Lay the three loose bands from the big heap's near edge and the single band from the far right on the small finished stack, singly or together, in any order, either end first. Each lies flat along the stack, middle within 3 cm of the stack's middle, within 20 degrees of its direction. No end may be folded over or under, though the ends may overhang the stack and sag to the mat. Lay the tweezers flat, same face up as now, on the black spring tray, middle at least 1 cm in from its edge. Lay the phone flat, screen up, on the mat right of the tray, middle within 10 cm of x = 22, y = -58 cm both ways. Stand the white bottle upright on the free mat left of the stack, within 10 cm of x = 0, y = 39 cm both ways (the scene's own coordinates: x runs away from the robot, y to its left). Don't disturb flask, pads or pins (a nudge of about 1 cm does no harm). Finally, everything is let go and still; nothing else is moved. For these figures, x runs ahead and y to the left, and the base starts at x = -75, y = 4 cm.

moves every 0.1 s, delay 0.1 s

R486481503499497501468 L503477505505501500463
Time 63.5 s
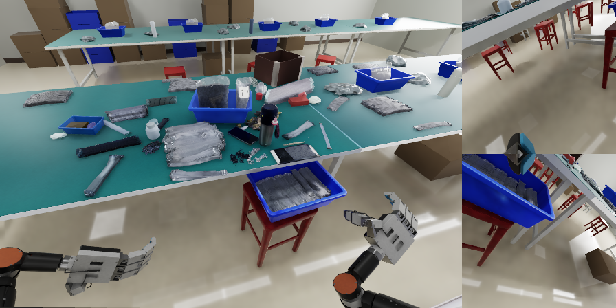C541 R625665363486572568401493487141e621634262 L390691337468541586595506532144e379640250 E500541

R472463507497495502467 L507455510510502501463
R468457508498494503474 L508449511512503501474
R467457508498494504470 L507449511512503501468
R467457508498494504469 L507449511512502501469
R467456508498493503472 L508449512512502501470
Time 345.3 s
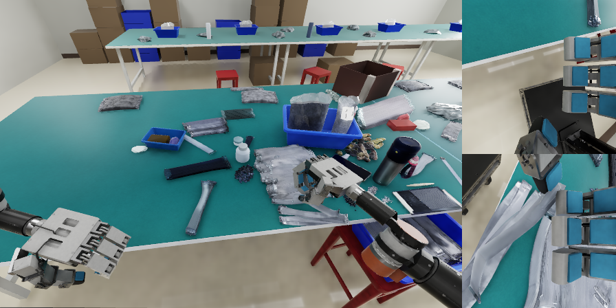C541 R558633354477597496493495400000e640626257 L413638291503600504595496532018e324576263 E500541

R493495501
R496498501
R498499500
R498499500
R498499501
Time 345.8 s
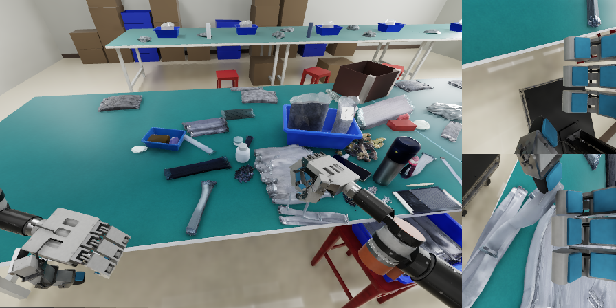C541 R556632354477597496494495400000e639626259 L413638291503600504595496532018e324576263 E500541

R498499501
R498499500
R498499500
hold
hold
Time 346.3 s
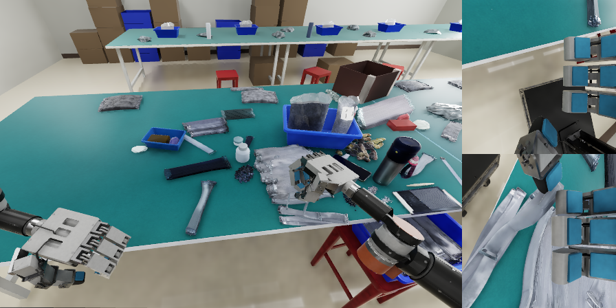C541 R555631354477597496494495400000e638625260 L413638291503600504595496532018e324576263 E500541

hold
hold
hold
hold
hold
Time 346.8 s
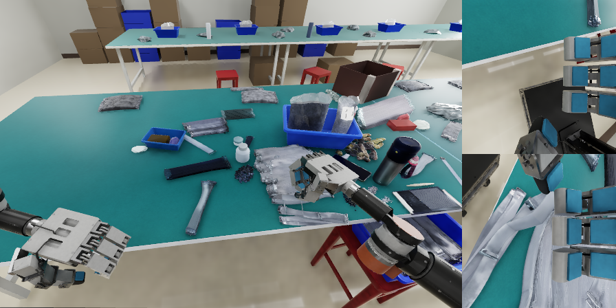C541 R555631354477597496494495400000e638625260 L413638291503600504595496532018e324576263 E500541

hold
hold
hold
hold
hold
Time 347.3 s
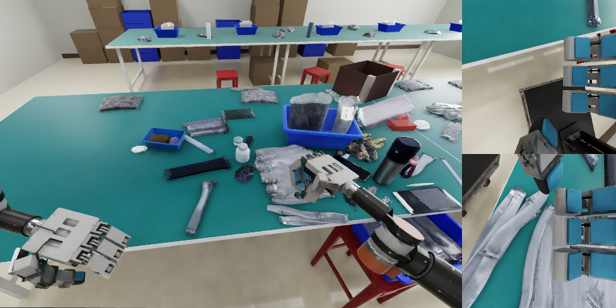C541 R555631354477597496494495400000e638625260 L413638291503600504595496532018e324576263 E500541

hold
R503505499500501499514
R507510499500502497509
R508512498499502497505
R508512498499502497500
R509512499500502496500
R509512499500502496500
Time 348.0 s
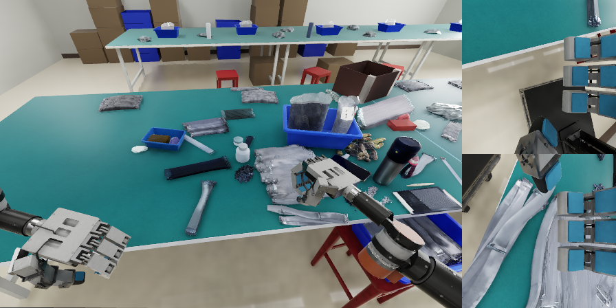C541 R558636354482598497490495401008e639626258 L413638291503600504595496532018e324576263 E500541

R508511498499502496500
R506510498499502497500
R506509499500501498506
R506508499500501498506
R506508499500502497500
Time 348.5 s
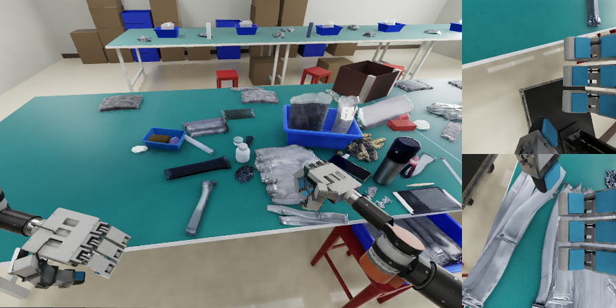C541 R562641353488599497487495401011e640627256 L413638291503600504595496532018e324576263 E500541

R505507499
R504507499499501498500
R504506499
R504505499500501499500
R504505499
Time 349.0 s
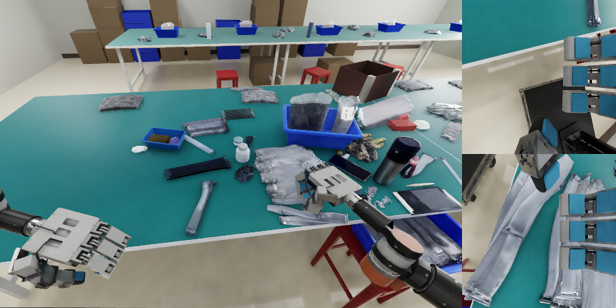C541 R564644353492600496484495401012e640627254 L413638291503600504595496532018e324576263 E500541

R503505499500500499500
R503504500500500498500
R503504500
R502503500500501499500
R502503499
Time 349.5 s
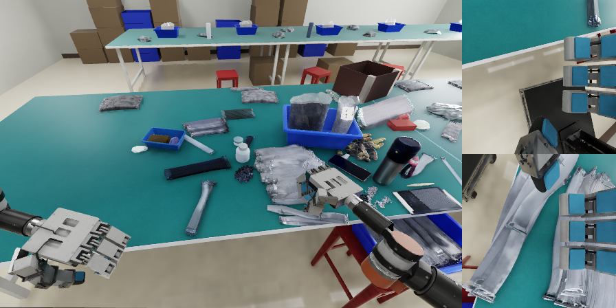C541 R566646353494600496483496401012e640627253 L413638291503600504595496532018e324576263 E500541

R501503499
R502503500500500499500
R502503500
R501502500
R501502500499501499500
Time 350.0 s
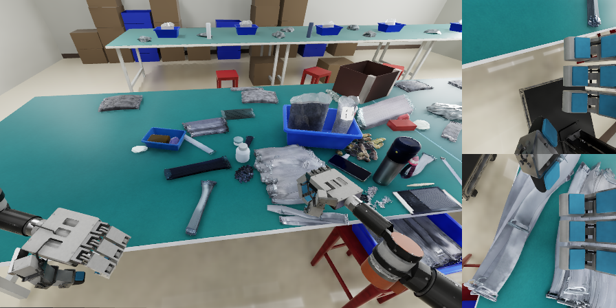C541 R567647353495600497483496402012e640627252 L413638291503600504595496532018e324576263 E500541

R502503499
R502502499
R502502500
R501503500
R501503500500501499500
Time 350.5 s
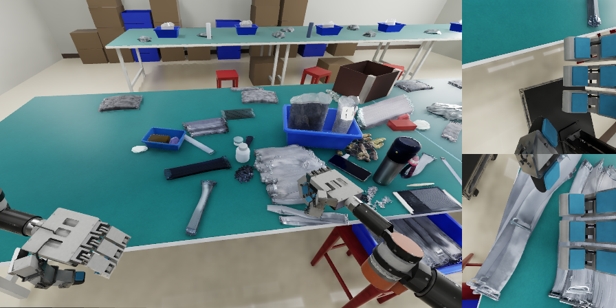C541 R568648352496600496482495402012e640627252 L413638291503600504595496532018e324576263 E500541

R502502500
R501502499
hold
hold
hold
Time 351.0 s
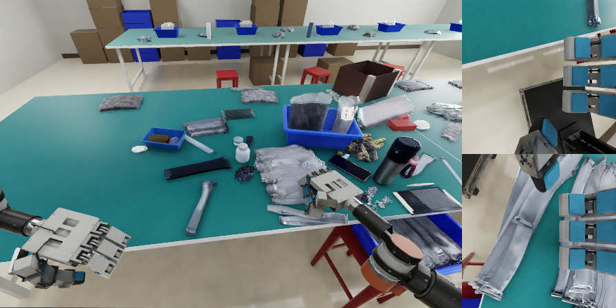C541 R568649352497600496481495402012e640628252 L413638291503600504595496532018e324576263 E500541

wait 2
R500502500
R501503500
R501503500
R500503500
R500503500
R500503500
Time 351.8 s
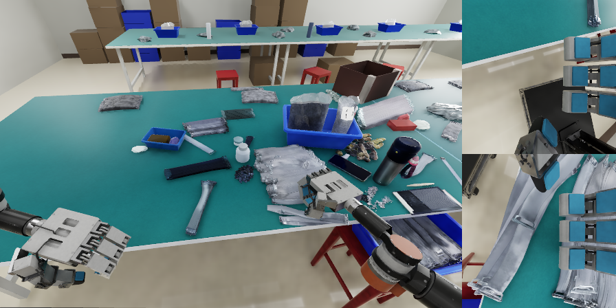C541 R568650352497600496481495402012e639628251 L413638291503600504595496532018e324576263 E500541

R500503500
R501503500
R501503500
R500503500
R500503499
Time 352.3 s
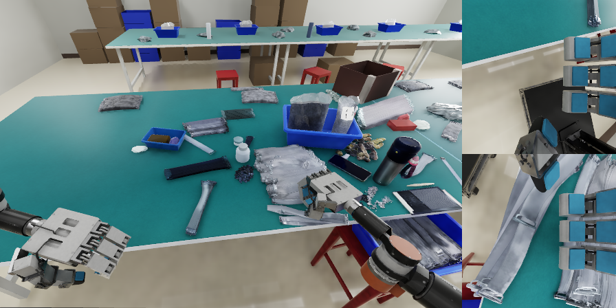C541 R569651352497600496481495402012e639629250 L413638291503600504595496532018e324576263 E500541

R500502499
R500502500
R500503500
R500503500
R500503500
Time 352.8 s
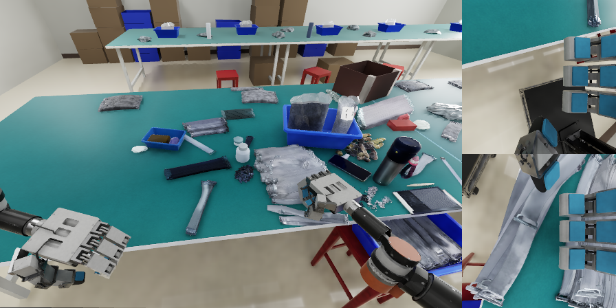C541 R569652352497600496481495402012e638629249 L413638291503600504595496532018e324576263 E500541

R500503500
R500502500
R500502500
R500503500
R500503500
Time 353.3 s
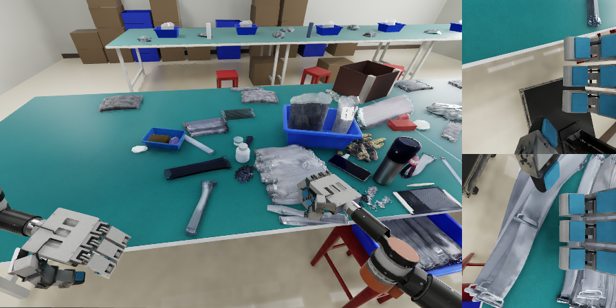C541 R569653352497600496481495402012e637629249 L413638291503600504595496532018e324576263 E500541

R500502500
R500502500
R500502500
R500502500
R500503500
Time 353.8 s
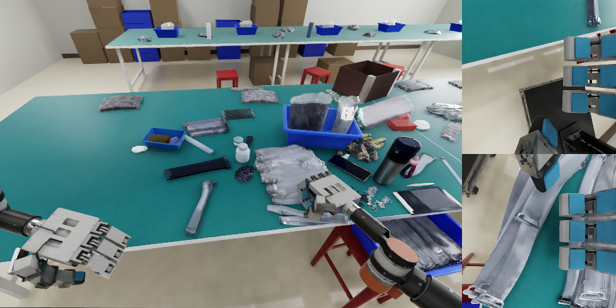C541 R569654352497600496481495402012e637630248 L413638291503600504595496532018e324576263 E500541

R500503500
R500502500
R500502500
R500502500
R500502500
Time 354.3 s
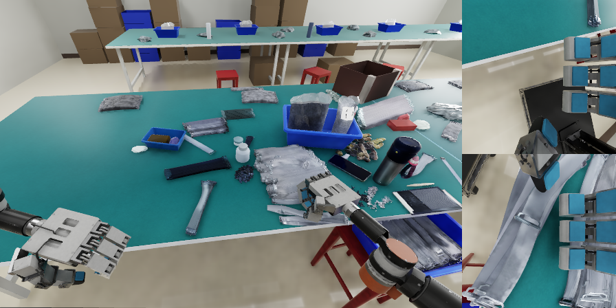C541 R569655352497600496481495402012e636630248 L413638291503600504595496532018e324576263 E500541

R500502500
R500503500
R500500500
R500500500
hold
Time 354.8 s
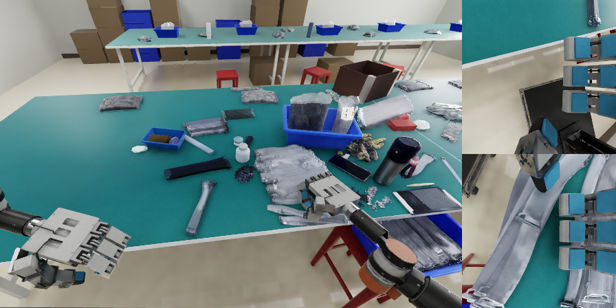C541 R569655352497600496481495402012e636630247 L413638291503600504595496532018e324576263 E500541

hold
R500502500
R500503500
R500502500500500500487
R500501500500500500487
hold
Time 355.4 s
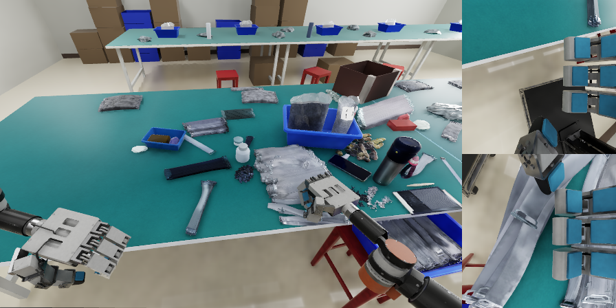C541 R569656352497600496481495402000e635631247 L413638291503600504595496532018e324576263 E500541

hold
hold
R500498500
R500495500
R500492500
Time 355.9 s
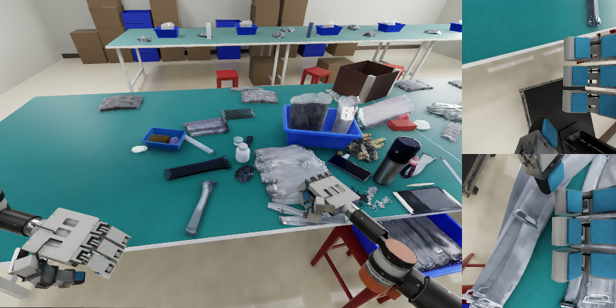C541 R569655352497600496481495402000e636630248 L413638291503600504595496532018e324576263 E500541

R500490500
R500493500
hold
hold
hold
